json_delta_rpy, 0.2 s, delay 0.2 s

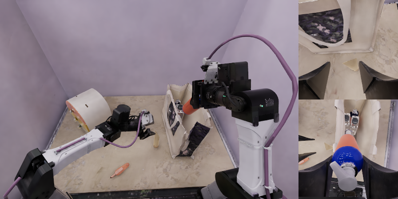R 292 -259 439, 79 11 -60, 13 -99 -1, 54. L 309 -80 231, 20 -93 -30, -96 -13 -23, 62. Camera -86 -33 839, 70 -5 -71, -5 -100 2

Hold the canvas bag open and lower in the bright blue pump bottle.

{"right": {"position": {"x": -0.6, "y": -6.1, "z": -0.6}, "rotation": {"roll": 0.1, "pitch": 0.3, "yaw": -0.5}, "grip": 0.17}, "left": {"position": {"x": 1.2, "y": -7.2, "z": -0.4}, "grip": 0.70}}
